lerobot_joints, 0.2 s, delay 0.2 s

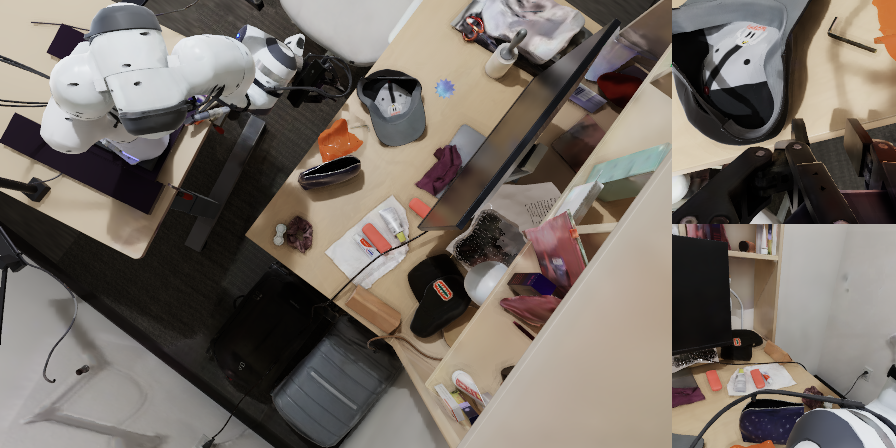R joints 5 33 36 -132 -131 139 4, 457 366 77, 70 17 -70, -29 -82 -49, 31. Camera 660 -52 1360, -3 5 -100, 90 44 0
{"j1.pos": 4.9, "j2.pos": 32.8, "j3.pos": 36.1, "j4.pos": -132.0, "j5.pos": -131.3, "j6.pos": 139.4, "j7.pos": 4.2, "grip.pos": 35}

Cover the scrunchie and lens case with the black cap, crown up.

{"j1.pos": 13.4, "j2.pos": 40.8, "j3.pos": 37.8, "j4.pos": -123.6, "j5.pos": -117.4, "j6.pos": 120.4, "j7.pos": 12.0, "grip.pos": 36}
